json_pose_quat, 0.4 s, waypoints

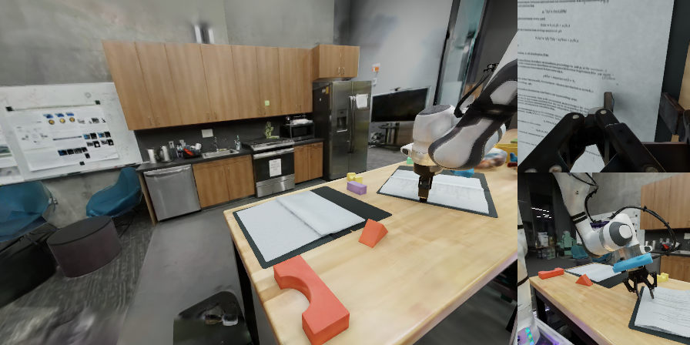R 329 -354 22, 3 -35 -94, -18 92 -35, 45. Camera 152 499 369, 81 -51 -30, -56 -82 -10
{"arm": {"position": [0.329, -0.354, 0.022], "rotation": [0.004, 0.093, -0.979, 0.179], "gripper": 0.045}}

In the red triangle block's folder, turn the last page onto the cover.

{"arm": {"position": [0.327, -0.350, 0.030], "rotation": [-0.022, 0.082, -0.959, 0.270]}}
